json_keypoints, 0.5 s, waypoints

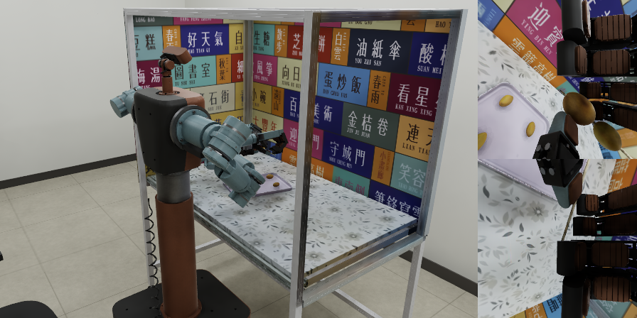R 467 -89 216, 10 -21 -97, -88 45 -19, 4, tips -66 -82 96, -68 -96 101, -43 -100 95, -14 -81 62, 5 -92 52. L 514 58 192, 65 -24 -72, 55 -50 66, 17, tips -66 83 98, -71 112 107, -46 118 104, -12 83 62, 8 92 53. Camera -723 -1440 851, 56 76 -34, 81 -59 0
{"right": {"points": [455.5, -63.9, 333.0, 477.9, -94.5, 218.5, 456.9, -83.8, 214.1], "thumb": [-66.2, -82.2, 96.5], "index": [-67.6, -95.7, 101.2], "middle": [-43.5, -100.4, 95.2], "ring": [-14.1, -81.5, 61.9], "little": [5.5, -91.7, 52.4]}, "left": {"points": [435.9, 86.3, 278.7, 524.3, 48.7, 204.5, 504.1, 67.2, 180.1], "thumb": [-66.4, 82.7, 97.7], "index": [-71.1, 112.4, 106.9], "middle": [-46.5, 117.6, 103.8], "ring": [-12.1, 82.8, 61.9], "little": [8.3, 91.6, 52.8]}}

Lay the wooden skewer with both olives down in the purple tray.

{"right": {"points": [455.5, -64.3, 333.0, 493.7, -102.9, 221.9, 441.1, -76.1, 210.7], "thumb": [-71.0, -76.8, 104.2], "index": [-72.6, -107.9, 109.4], "middle": [-51.1, -121.1, 108.7], "ring": [-14.1, -81.4, 61.7], "little": [5.5, -91.9, 52.8]}, "left": {"points": [435.4, 85.9, 278.3, 522.6, 48.8, 202.9, 504.9, 65.0, 181.4], "thumb": [-66.8, 82.8, 97.8], "index": [-71.2, 112.7, 107.0], "little": [8.3, 91.7, 52.9]}}
